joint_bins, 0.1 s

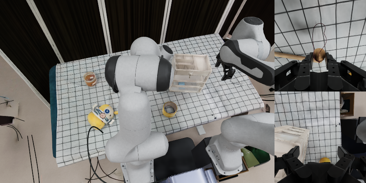R joints -1 -41 -1 -154 0 112 45, 324 -259 304, -2 1 -100, -100 3 2, 85. L joints -2 15 -19 -133 39 131 0, 461 146 87, 0 43 -91, -99 9 4, 26. Camera -188 284 1106, 50 -9 -86, -17 -99 0

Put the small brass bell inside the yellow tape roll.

128 128 128 128 128 128 128 255 128 119 126 119 116 135 141 0
